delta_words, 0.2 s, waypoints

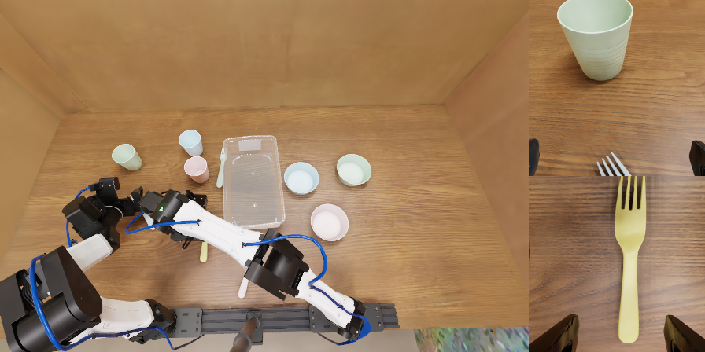R -205 739 162, -2 100 1, 100 2 0, 52. L -456 739 297, -10 51 86, 99 1 11, 93. Camera 814, -1 90 43, 100 1 0

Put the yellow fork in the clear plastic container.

R right 5 down 32 near 4 tipnear 1 close 1 L left 19 down 4 away 30 tipaway 6
